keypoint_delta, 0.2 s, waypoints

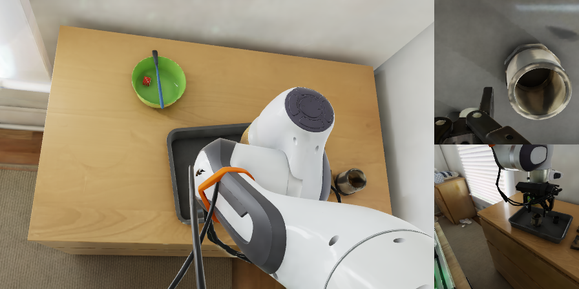R 223 779 205, -1 100 0, -99 -1 -16, 78. Camera 850, 22 93 31, 97 -23 0

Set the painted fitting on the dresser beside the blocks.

R500512501501499499501500500
